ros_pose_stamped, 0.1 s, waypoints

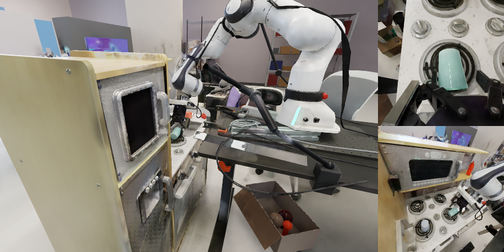R 568 24 36, -3 58 -81, 100 4 -1, 74. Camera 148 819 469, 35 -85 -40, -92 -39 0
pose: {position: {x: 0.5683, y: 0.0244, z: 0.0360}, orientation: {x: -0.661, y: -0.685, z: -0.210, w: 0.225}}
gripper: {position: 0.0745}

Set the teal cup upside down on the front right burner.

pose: {position: {x: 0.5558, y: 0.0225, z: 0.0441}, orientation: {x: -0.694, y: -0.707, z: -0.090, w: 0.106}}
gripper: {position: 0.0741}
